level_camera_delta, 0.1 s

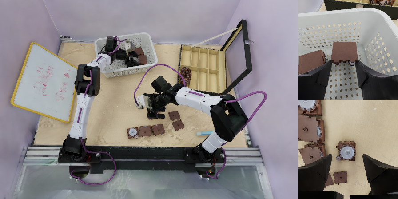R 59 906 406, -52 86 -2, -20 -10 97, 76. L -26 931 759, 97 23 12, 11 3 -99, 57. Camera 975, 4 89 46, 100 -4 0

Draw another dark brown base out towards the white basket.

R500500500500500500499 L495523495497501501459
